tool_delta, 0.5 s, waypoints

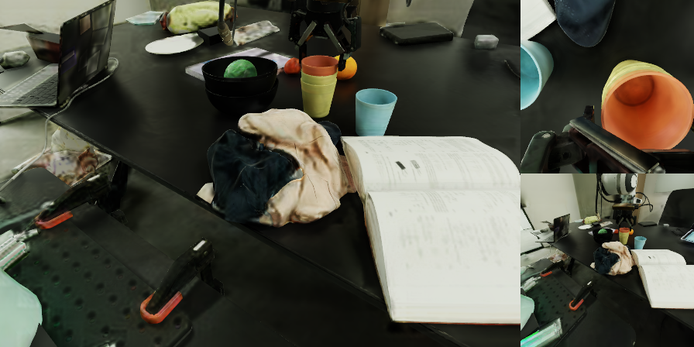R 124 266 752, 0 100 0, -83 0 56, 84. Camera 375, -1 59 81, 100 3 0

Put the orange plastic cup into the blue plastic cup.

R498501501500500500460
